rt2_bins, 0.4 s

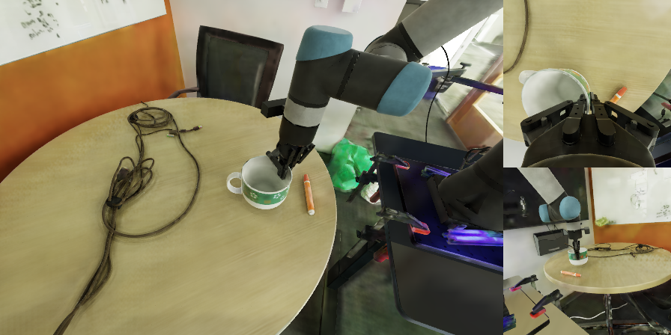R 455 84 80, 4 5 -100, -66 -74 -6, 6. Camera 442 453 454, 18 -67 -72, -95 -31 5

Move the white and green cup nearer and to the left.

0 128 128 124 128 128 128 255
